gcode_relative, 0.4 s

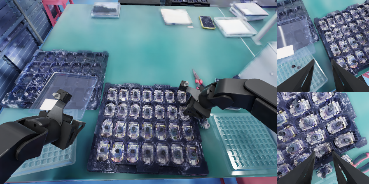R 562 -238 52, 17 30 -94, 87 -50 0, 46. L 484 161 115, 53 -25 -81, -43 -90 0, 46. Camera 330 -21 518, 55 -4 -83, -2 -100 3

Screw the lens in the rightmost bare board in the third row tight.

T1 G91 G1 X-5.2 Y4.5 Z-10.4 A0.2 B0.1 C7.7 S47.4
T2 G91 G1 X0.0 Y0.0 Z0.0 A0.0 B0.0 C0.0 S47.3
